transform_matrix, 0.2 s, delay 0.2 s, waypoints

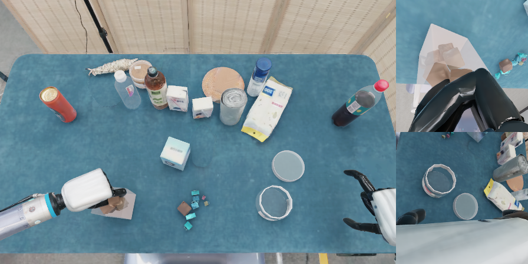R 329 -351 227, 33 56 -75, 88 10 46, 102, tips -16 72 136, -21 160 137, -27 79 86, -39 82 70, -56 79 65. L 319 225 109, -18 -36 -92, 42 -87 26, 32, tips 9 97 113, 27 126 138, 30 80 88, 41 83 68, 58 79 64. Camera 235 -11 846, 36 2 -93, 4 -100 0
right matrix: -0.338 0.880 0.335 0.329 0.819 0.100 0.565 -0.351 0.463 0.465 -0.755 0.227; gripper: 0.102; thumb: -0.016 0.072 0.136; index: -0.021 0.160 0.137; middle: -0.027 0.079 0.086; ring: -0.039 0.082 0.070; little: -0.056 0.079 0.065
left matrix: 0.891 0.418 -0.178 0.319 0.337 -0.871 -0.358 0.225 -0.305 0.259 -0.917 0.109; gripper: 0.032; thumb: 0.009 0.097 0.113; index: 0.027 0.126 0.138; middle: 0.030 0.080 0.088; ring: 0.041 0.083 0.068; little: 0.058 0.079 0.064

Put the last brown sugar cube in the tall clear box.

left matrix: 0.894 0.411 -0.179 0.320 0.330 -0.874 -0.355 0.225 -0.303 0.259 -0.917 0.108; gripper: 0.041; thumb: 0.009 0.096 0.114; index: 0.027 0.127 0.139
